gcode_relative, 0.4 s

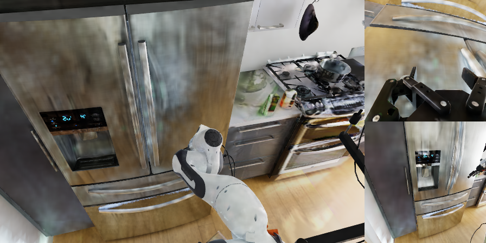R 438 -314 242, 53 -13 -84, 24 97 0, 87. Camera -99 170 1151, 55 -45 -70, -63 -78 1

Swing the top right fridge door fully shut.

M2
